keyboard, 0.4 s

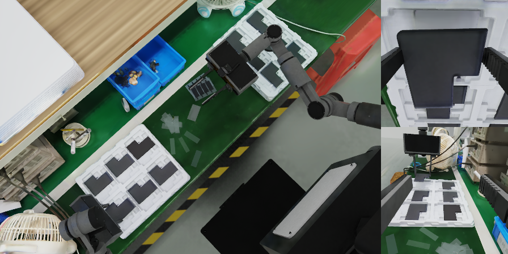R 26 941 345, -77 13 -62, -63 -7 77, 57. L -263 1126 -17, 13 99 11, -68 1 73, 65. Camera 1187, 0 97 25, 100 0 0

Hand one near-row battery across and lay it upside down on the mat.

R> a19 r22 s56 q8 x1 L> x11
